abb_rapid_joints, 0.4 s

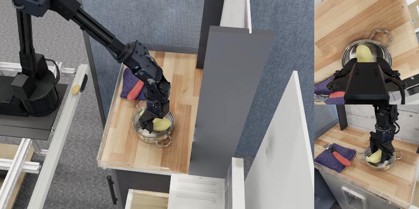R joints -7 15 26 1 48 23, 299 -36 32, 0 1 -100, -49 -87 -1, 42. Camera 372 -522 711, -8 62 -78, 99 13 0
MoveAbsJ [-6.6,14.9,25.5,0.7,48.3,23.3], vmax, fine, tool0;
g_MoveTo 42.4;

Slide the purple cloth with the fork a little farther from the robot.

MoveAbsJ [-2.2,8.9,25.4,0.8,54.1,40.4], vmax, fine, tool0;
g_MoveTo 43.1;
